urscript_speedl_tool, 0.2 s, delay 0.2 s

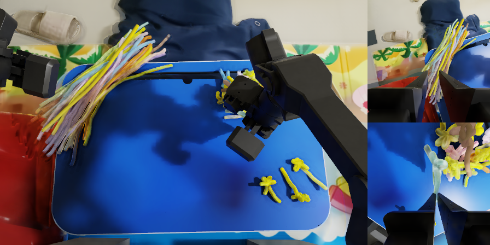R 153 654 179, 0 100 0, 60 0 80, 1. L -285 524 253, 13 89 43, 96 -1 -27, 18. Camera 716, -1 96 27, 100 1 0

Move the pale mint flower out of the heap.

speedl(in_tool([0.061, -0.117, 0.033, 0.00, 0.00, -0.60]), a=5) # right
rq_move(255) # right
speedl(in_tool([0.000, 0.000, 0.000, 0.00, 0.00, 0.00]), a=5) # left
rq_move(200) # left
